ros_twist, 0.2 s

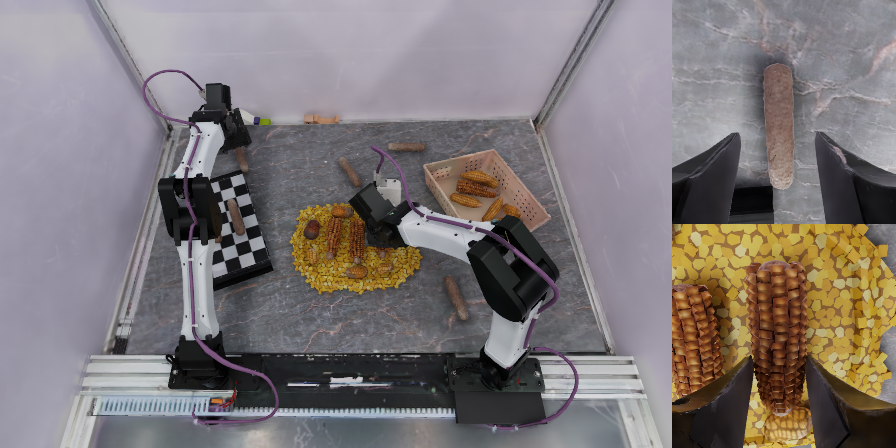R 321 -76 50, 55 -3 -83, -4 -100 1, 38. L 615 331 61, 58 14 -80, 34 -94 8, 51. Camera -153 0 959, 49 4 -87, 1 -100 -4

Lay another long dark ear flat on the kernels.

right_twist: {linear: {x: 0.000, y: 0.000, z: 0.000}, angular: {x: 0.00, y: -0.01, z: 0.01}}
right_gripper: {position: 0.019}
left_twist: {linear: {x: 0.000, y: 0.000, z: 0.000}, angular: {x: 0.00, y: 0.00, z: 0.00}}
left_gripper: {position: 0.051}
